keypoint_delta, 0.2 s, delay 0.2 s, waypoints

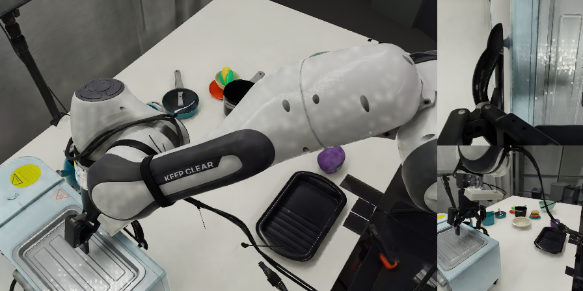R -221 745 373, -15 97 -19, -63 -24 -74, 88. Camera 947, 0 78 63, 100 0 0

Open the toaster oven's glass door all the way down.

R533509535470504467477470476
